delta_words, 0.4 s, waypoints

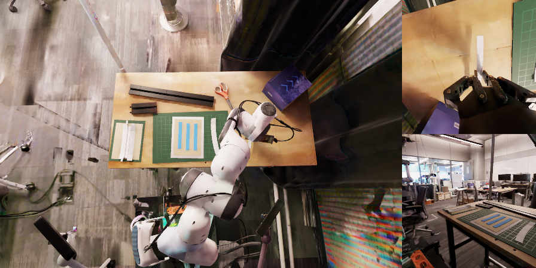R 289 1256 330, -2 100 0, -98 -2 19, 16. Camera 1308, 0 97 24, 100 0 0

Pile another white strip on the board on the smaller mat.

R left 164 up 12 near 25 ccw 1 tipright 1 close 15
